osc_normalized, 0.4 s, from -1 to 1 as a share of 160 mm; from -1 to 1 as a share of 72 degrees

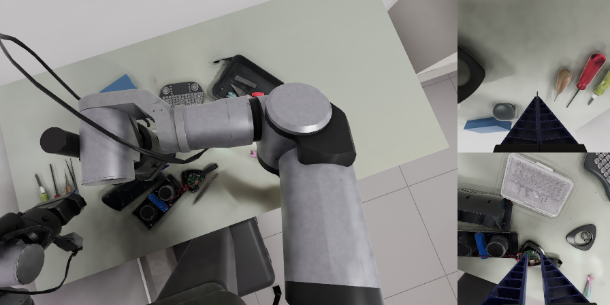R 308 -58 106, 0 1 -100, 53 -85 0, 21. L 320 241 41, 38 0 -93, 2 100 0, 2. Camera 214 -191 702, 11 -4 -99, -33 -94 0

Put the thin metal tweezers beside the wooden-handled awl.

[-0.248, -0.146, -0.054, -0.065, -0.010, 0.529, 0.58, -0.073, 0.010, -0.144, 0.000, 0.042, 0.001, 1.00]
